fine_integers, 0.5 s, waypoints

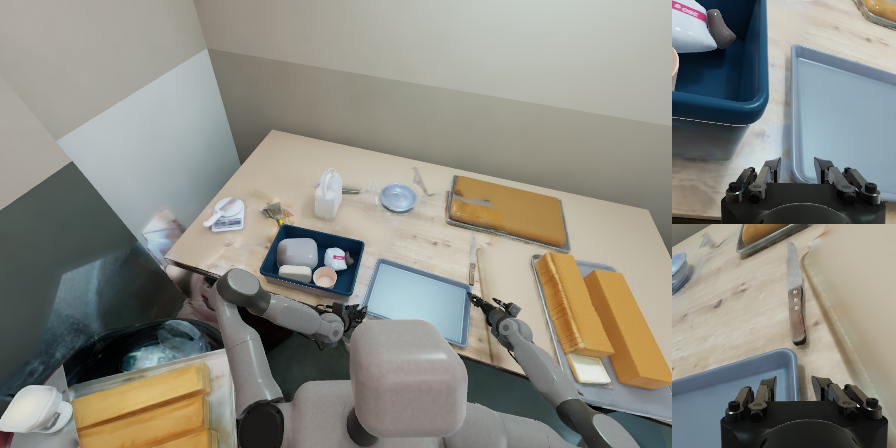R 499 -557 35, 77 1 -64, -33 -85 -41, 41. L 455 -72 37, 59 -48 -64, -34 -88 34, 39. Camera -73 71 1213, 64 -3 -77, -2 -100 2
49858,-55725,3466,-25449,7192,-11957,4078,45538,-7200,3719,24797,-2709,9772,3852

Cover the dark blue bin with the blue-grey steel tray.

51130,-55563,1940,-25503,7062,-11865,0,46506,-7807,2179,24834,-2716,9781,0
